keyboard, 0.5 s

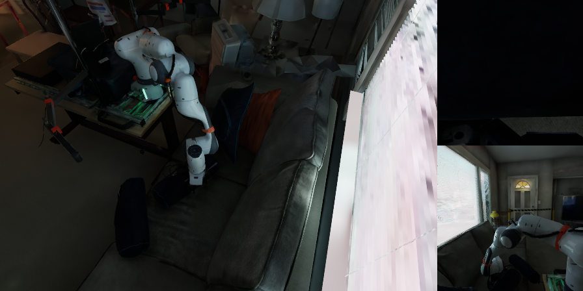R -111 1238 700, 0 100 -1, 74 1 67, 88. Camera 1449, 0 77 64, 100 0 0

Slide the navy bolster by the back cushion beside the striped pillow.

> a50 w47 e11
